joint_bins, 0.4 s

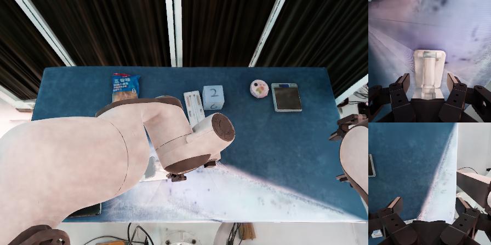R joints -5 -30 -10 -145 -6 116 32, 371 -358 318, 0 0 -100, -100 -3 0, 85. L joints -5 20 -29 -133 33 127 -27, 381 47 67, -9 41 -91, -98 -21 0, 60. Camera 207 -9 870, 38 2 -93, 7 -100 1

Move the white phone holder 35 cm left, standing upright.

128 128 128 128 128 128 128 255 126 139 135 125 144 138 121 180
